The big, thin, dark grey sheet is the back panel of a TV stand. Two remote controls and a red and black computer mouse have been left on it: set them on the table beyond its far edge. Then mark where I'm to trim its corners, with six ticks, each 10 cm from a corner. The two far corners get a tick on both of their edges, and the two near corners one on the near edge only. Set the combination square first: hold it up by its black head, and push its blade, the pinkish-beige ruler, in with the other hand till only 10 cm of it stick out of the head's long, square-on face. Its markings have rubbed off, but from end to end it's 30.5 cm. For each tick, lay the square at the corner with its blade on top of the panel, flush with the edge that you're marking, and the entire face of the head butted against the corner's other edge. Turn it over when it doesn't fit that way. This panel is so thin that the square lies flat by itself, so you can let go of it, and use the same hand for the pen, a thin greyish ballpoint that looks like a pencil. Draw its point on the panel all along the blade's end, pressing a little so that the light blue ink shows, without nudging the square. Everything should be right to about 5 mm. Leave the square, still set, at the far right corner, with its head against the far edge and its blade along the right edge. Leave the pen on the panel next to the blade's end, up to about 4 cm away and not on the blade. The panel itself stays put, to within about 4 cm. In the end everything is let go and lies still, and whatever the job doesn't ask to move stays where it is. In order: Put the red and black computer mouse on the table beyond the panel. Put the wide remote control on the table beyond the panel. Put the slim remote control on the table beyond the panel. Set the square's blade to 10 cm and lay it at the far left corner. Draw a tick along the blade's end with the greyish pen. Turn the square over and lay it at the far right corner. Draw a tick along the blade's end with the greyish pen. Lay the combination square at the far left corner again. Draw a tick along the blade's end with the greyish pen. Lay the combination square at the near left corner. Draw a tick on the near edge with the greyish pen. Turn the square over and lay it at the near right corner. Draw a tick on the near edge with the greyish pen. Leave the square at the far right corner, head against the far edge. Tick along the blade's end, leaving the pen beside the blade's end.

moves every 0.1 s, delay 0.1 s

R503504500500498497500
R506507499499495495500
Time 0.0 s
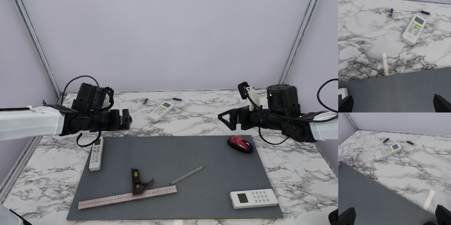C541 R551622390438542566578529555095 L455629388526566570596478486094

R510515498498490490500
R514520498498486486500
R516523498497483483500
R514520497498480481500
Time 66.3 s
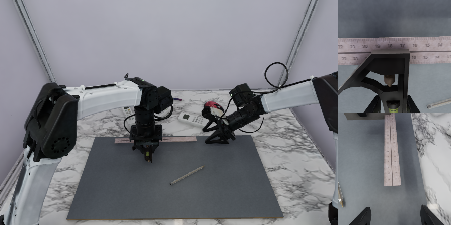C541 R532647387420560498501505600058 L481646368499600498600501504029

R491493500503496505500 L500491503
R491493500503497505500 L500495502
R492494500502497504500
R495496501501498503500 L500504500
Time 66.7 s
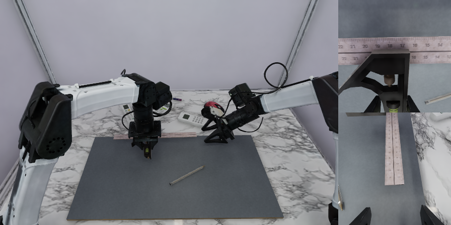C541 R530646387418557497499503600058 L481642369500600501600500504029

R498498501 L500505499
R499499502 L500505499
R500499502 L500505499
R500498502 L500505499
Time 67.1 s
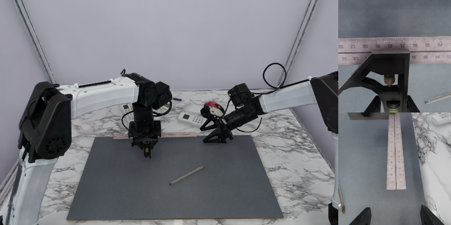C541 R529645387417556496497503600058 L481642369500600501600500504028

L500504499
L500504499
L500504499
L500504499
R496501500 L500504500
R492501500 L500504500
R486500500 L500504500
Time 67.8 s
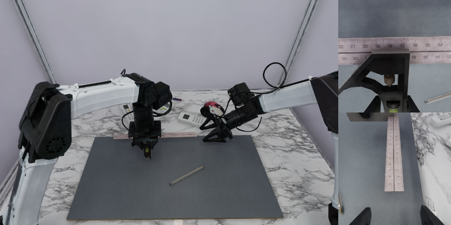C541 R529645387417556496497502600058 L481642369500600501600500504028

R483501499 L500504500
R484501500 L500504500
R487502501 L500504500
R490503503500503498500 L500503500
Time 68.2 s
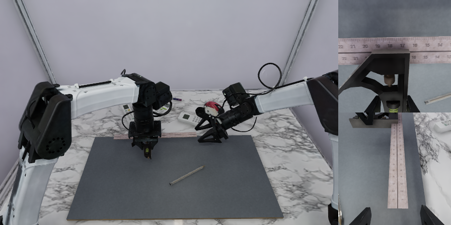C541 R523644386416555494495502600058 L481643369500600501600500504028

R492503504501503498500 L500503500
R492503504501503497500 L499503500
R491504504501503497500 L499503500
R493504505501503497500 L499503500
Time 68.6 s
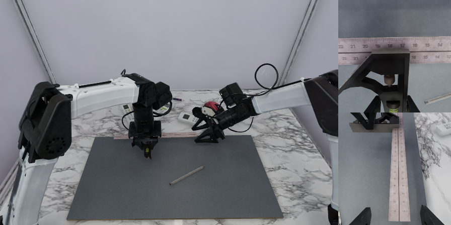C541 R521644385416554494494502600058 L481643369500600501600500504028

R496504505500504497500 L500503500
R499505505500504497500 L500502500
R501504505500504497500 L500502500
R501504505501503497500
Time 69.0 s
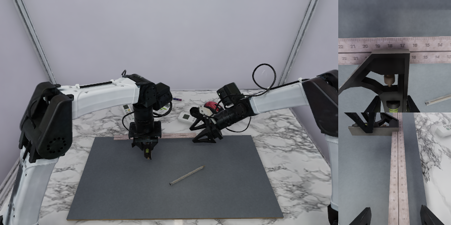C541 R519644385416555494495503600058 L481644369499600500600501504028

R501504504501503497500
R500503504501503498500
R500503502
hold
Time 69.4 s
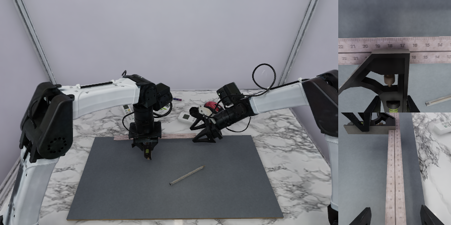C541 R520645386417556496497502600058 L481644369499600500600501504028

hold
R501502499
R501502498
R501502497
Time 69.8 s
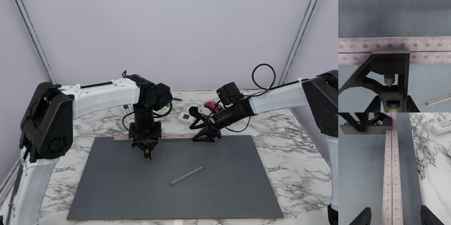C541 R519645387417556498498501600058 L481644369499600500600501504028

R501502497
R501502498
R501502498
R501502498
R501502497499499500460
R501502498499499500460
R498501498499499500460
R495501499500500500477
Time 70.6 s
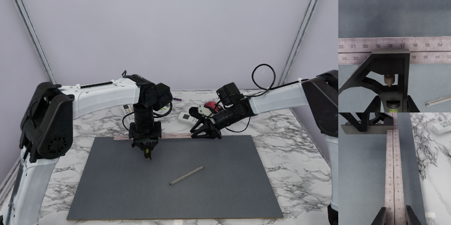C541 R519645387417556497498502600023 L481644369499600501600501505028

R488501499499500500478
R481500499500500500478
R476500499
R472497500 L503499500
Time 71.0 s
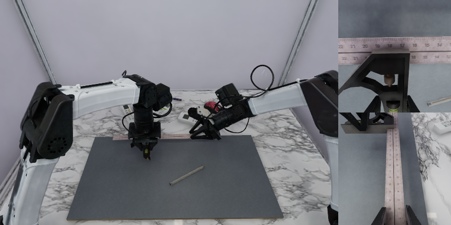C541 R518646386417556496498503600023 L480644368497600500600503504028

R470495502 L505499502501500497490
R471495503 L506499503501500497490
R476495503 L506499503501500497490
R479495504 L505499503501500497490
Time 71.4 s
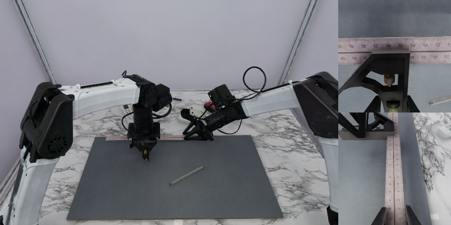C541 R512646385417556496497504600023 L479644368497600499600503504028

R481495504 L505499504501500497490
R481496504 L505499504
R481496503 L504499503
R484496503 L504499503
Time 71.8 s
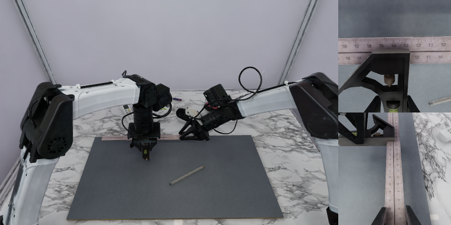C541 R508646385417556496498504600023 L479644368497600500600503504028

R484496503 L504499502
R483497503 L504499502
R484497503 L504499501
R487497503 L503499501
